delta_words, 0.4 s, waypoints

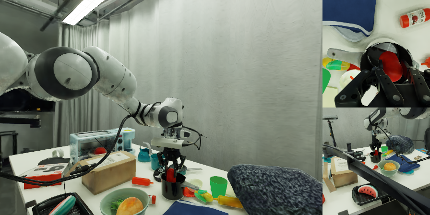R 47 326 720, -2 100 -1, -92 -2 40, 40. Camera 429, 0 3 100, 100 -1 0

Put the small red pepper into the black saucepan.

R right 4 down 21 away 3 tipaway 1 tipright 1 close 40
